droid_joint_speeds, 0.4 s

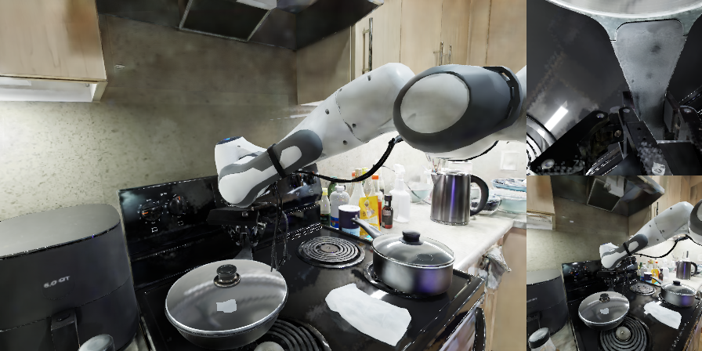R joints -1 49 15 -68 -27 120 72, 786 75 61, 14 -18 -97, 76 65 -1, 30. Camera 146 448 409, 81 -56 -17, -58 -81 -6

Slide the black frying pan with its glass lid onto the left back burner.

[0.04, 0.08, -0.10, 0.19, 0.08, -0.17, 0.37, 1.00]
